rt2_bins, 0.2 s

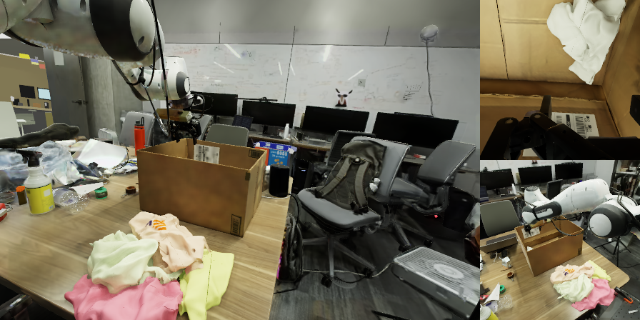R 838 98 284, 31 -3 -95, 8 100 0, 77. Camera 8 -268 464, 96 13 -26, 16 -98 9

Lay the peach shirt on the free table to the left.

0 114 124 135 128 130 135 34
